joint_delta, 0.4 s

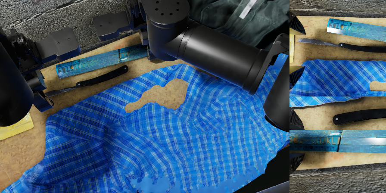R joints -47 -11 54 -59 44 42 81, 526 -129 14, 1 0 -100, 99 -11 1, 45. L joints -77 36 -94 -97 11 61 -59, 480 155 96, 2 -4 -100, -100 -3 -2, 59. Camera 158 38 865, 27 -12 -95, -39 -92 0

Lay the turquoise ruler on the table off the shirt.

R492494517500469504489515 L500500500500500500500501
